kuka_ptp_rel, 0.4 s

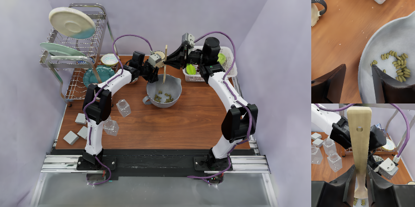R joints 13 98 87 10 -69 -7, 401 -51 367, 13 99 -1, 99 -13 11, 17. L joints -25 124 100 -17 25 12, 489 4 130, 45 -68 -59, -78 -61 11, 44. Camera -160 5 965, 48 -1 -88, 0 -100 1

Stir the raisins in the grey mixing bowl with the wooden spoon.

R: PTP_REL {A1 6.63, A2 -6.19, A3 4.67, A4 -26.18, A5 14.20, A6 -23.52}
R: GRIP(0.0)
L: PTP_REL {A1 -0.01, A2 0.10, A3 8.45, A4 -8.40, A5 0.03, A6 -0.05}
L: GRIP(45.0)
